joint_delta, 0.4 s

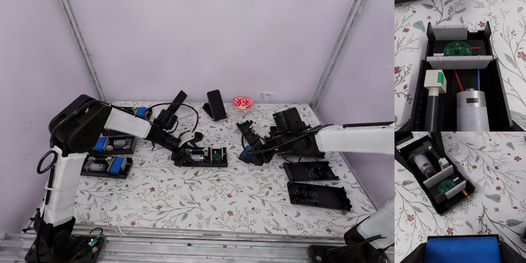R joints 28 90 48 -7 -22 -18, 319 -158 94, 38 61 -69, 83 -56 -5, 73. L joints -32 126 77 -8 42 45, 353 44 23, -1 -78 -62, -100 1 0, 84. Camera -186 2 643, 74 4 -67, 4 -100 -1

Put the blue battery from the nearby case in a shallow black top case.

R476372375581668655483 L500500500500500500486
